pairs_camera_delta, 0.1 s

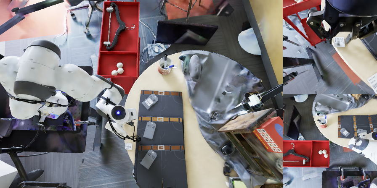R -108 177 1175, 0 26 97, 86 49 -13, 55. Camera 1197, 0 -24 -97

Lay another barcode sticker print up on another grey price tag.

position x=+5 y=+3 z=+6 rotation rx=+0.5 ry=-0.1 rz=-0.6 grip=-1
